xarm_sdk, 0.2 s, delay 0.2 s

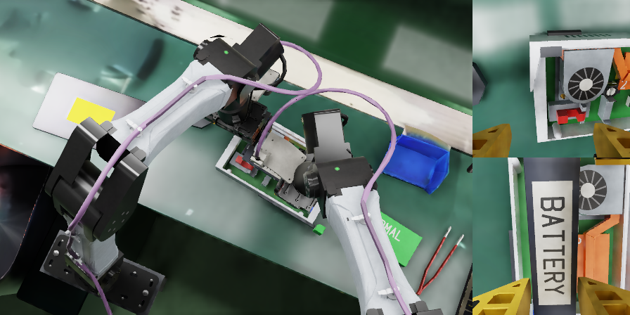R 277 -15 89, 8 31 -95, 99 -14 4, 29. L 329 101 88, -2 -15 -99, -14 -98 15, 55. Camera 57 -7 1064, 22 9 -97, 39 -92 0
right.set_servo_cartesian([277.4, -15.5, 89.1, 177.7, -18.9, 82.4])
right.set_gripper_position(268)
left.set_servo_cartesian([329.0, 100.6, 88.1, 171.5, -0.2, -8.1])
left.set_gripper_position(507)

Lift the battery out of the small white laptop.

right.set_servo_cartesian([204.5, -18.9, 97.4, 180.2, -12.9, 81.6])
right.set_gripper_position(172)
left.set_servo_cartesian([329.6, 101.8, 91.2, 171.8, -0.4, -8.0])
left.set_gripper_position(514)
